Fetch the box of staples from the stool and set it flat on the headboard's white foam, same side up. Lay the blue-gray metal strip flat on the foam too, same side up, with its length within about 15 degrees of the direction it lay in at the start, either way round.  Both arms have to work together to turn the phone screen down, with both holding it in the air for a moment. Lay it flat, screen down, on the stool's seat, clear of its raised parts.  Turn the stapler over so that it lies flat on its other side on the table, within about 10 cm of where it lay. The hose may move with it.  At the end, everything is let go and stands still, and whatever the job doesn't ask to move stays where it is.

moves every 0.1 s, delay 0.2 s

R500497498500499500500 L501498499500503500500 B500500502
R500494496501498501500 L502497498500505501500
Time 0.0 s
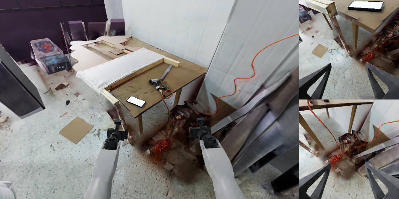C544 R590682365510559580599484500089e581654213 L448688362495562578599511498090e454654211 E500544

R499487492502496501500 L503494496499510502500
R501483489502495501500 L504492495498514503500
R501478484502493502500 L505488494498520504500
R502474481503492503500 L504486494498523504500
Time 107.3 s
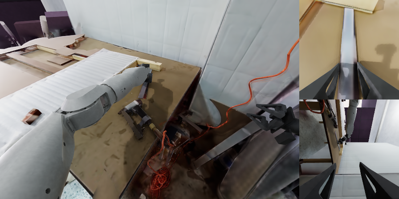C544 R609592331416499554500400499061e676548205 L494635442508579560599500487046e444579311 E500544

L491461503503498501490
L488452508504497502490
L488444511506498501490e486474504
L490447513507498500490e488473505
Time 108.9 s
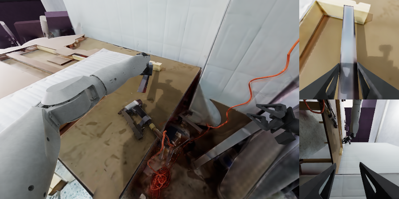C544 R609592331416499554500400499061e676548205 L494617439508579560599500487046e436571312 E500544

L499502500
L499503500
L499502500
L500502500
L500502500
L500503500
L501502500
L501502500
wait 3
L495498498
L490494496
L479486492
L470479490
L457473487e454482488
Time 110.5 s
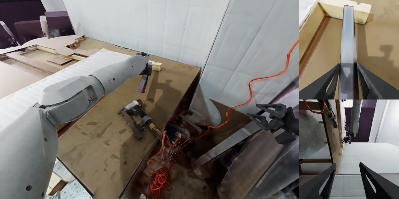C544 R609592331416499554500400499061e676548205 L492616438507579560599501486046e433570311 E500544

L447469484e447478483
L439470482
L433475480
L432485476
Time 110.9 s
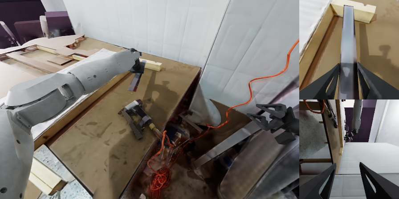C544 R609592331416499554500400499061e676548205 L478608432508580560599501486046e417565306 E500544

L432492474500500499490
L432495473e448489463
L428495473e450487461
L426492473e454488459
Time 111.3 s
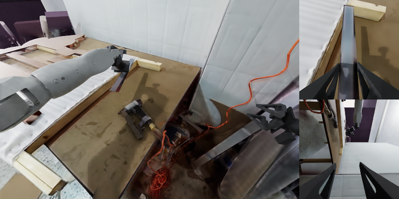C544 R609592331416499554500400499061e676548205 L455603423509579560599500486046e398562295 E500544

L426490474501500500490
L427491473
L429494473
L432496473
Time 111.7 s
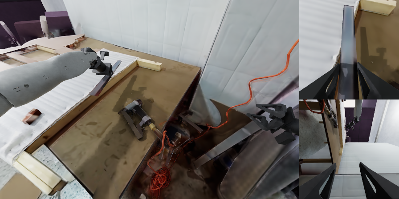C544 R609592331416499554500400499061e676548205 L429601413510579560599500485046e382558280 E500544

L435495473
L435494474
L435494474
L433495474
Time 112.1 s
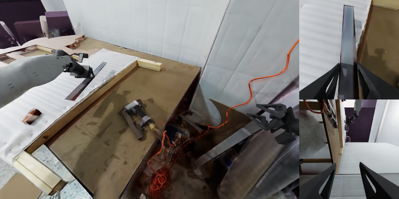C544 R609592331416499554500400499061e676548205 L404600402509579560599500485046e370556265 E500544

L434495474500499500490
L435495475
L437496476
L441498477
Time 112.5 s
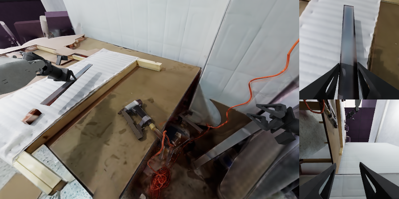C544 R609592331416499554500400499061e676548205 L381599392510580560599500484046e364555252 E500544

L445501479500500500490
L453505481
L457507484
L467510487
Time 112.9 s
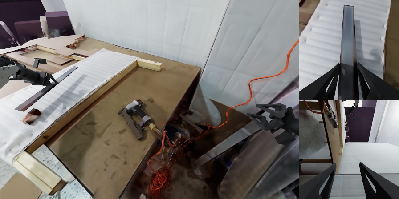C544 R609592331416499554500400499061e676548205 L358600383510580559599500483046e360554242 E500544

L474514490
L484517494
L490520495e500510497
L495519497e500511498
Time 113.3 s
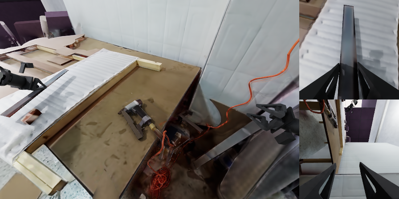C544 R609592331416499554500400499061e676548205 L345603378509579560599500484046e359555239 E500544

L499522498
L500526497
L500520497
L501510501
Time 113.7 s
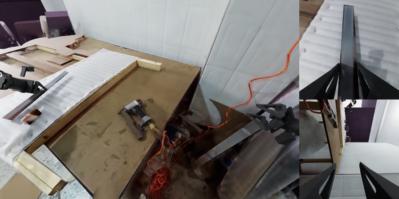C544 R609592331416499554500400499061e676548205 L344609377510579560599500484046e359557238 E500544

L502503503
L502503502
L502503501
L501502501
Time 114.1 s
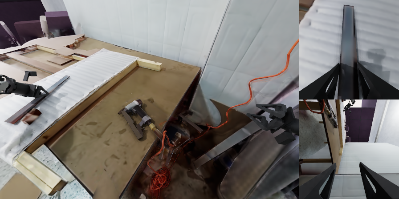C544 R609592331416499554500400499061e676548205 L344614377509580559599500484046e359558238 E500544

L502501502
L502501502
L502501501
L502501501
hold
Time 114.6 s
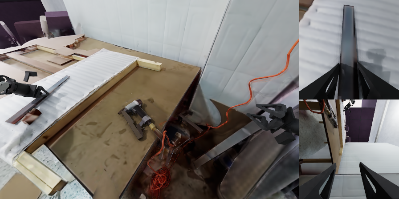C544 R609592331416499554500400499061e676548205 L344614377510580559599500484046e359558238 E500544

hold
L501501501501500499523
L500500501501500499523
L500501500500500500521
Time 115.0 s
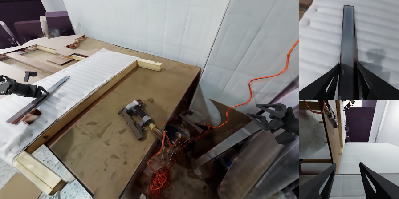C544 R609592331416499554500400499061e676548205 L344614377510580560599500484046e359558238 E500544

L499503498
L500504498
L499503499
L499502499
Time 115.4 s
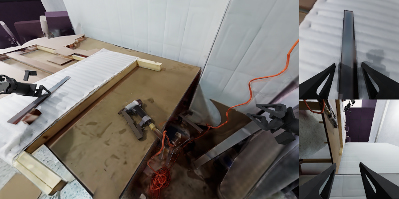C544 R609592331416499554500400499061e676548205 L344613378510579561599499484068e359558239 E500544

L500502500
L500502500
L500499500
L500496499
L500488500
L500482500
L502474498
L505469495501502500500
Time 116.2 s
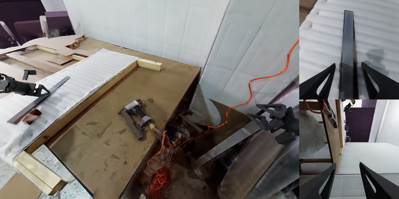C544 R609592331416499554500400499061e676548205 L344611377510579560599499484068e359558238 E500544

L512466487501505500500
L517466481501506500500
L520469476501507500500
L520472475501508500500
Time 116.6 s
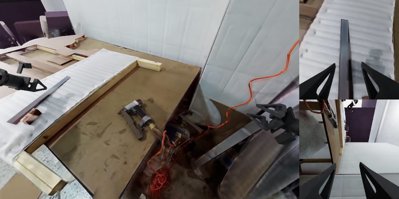C544 R609592331416499554500400499061e676548205 L348600374513579559598499479068e358556235 E500544

L515481480500506500500
L509487486500503500500
L504494494
L500499498
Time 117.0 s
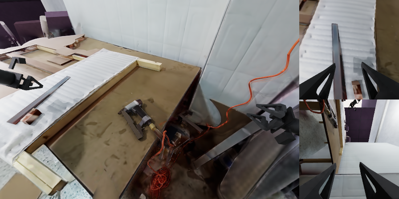C544 R609592331416499554500400499061e676548205 L356590366519579558595499470068e357554227 E500544

hold
hold
hold
hold
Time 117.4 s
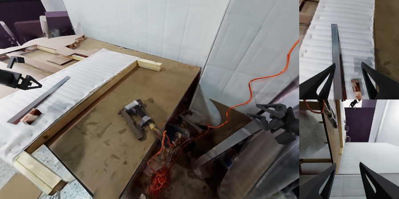C544 R609592331416499554500400499061e676548205 L357589365519579558595499470068e357554226 E500544

hold
hold
hold
hold
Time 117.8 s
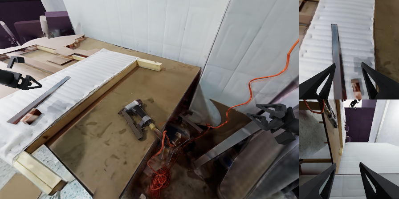C544 R609592331416499554500400499061e676548205 L357589365519579558595499470068e357554226 E500544

hold
hold
hold
hold
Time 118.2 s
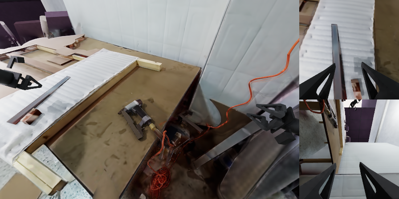C544 R609592331416499554500400499061e676548205 L357589365519579558595499470068e357554226 E500544

done
